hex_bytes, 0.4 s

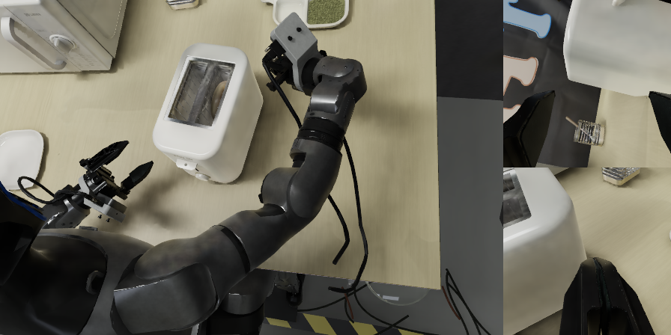R -82 569 372, -72 42 55, 65 14 75, 0. L -332 589 222, 81 -2 59, 16 97 -19, 72. Camera 713, -19 94 30, 98 20 0

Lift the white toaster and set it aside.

8388178D0800800800FFF8788468717BF8B89DC1DA
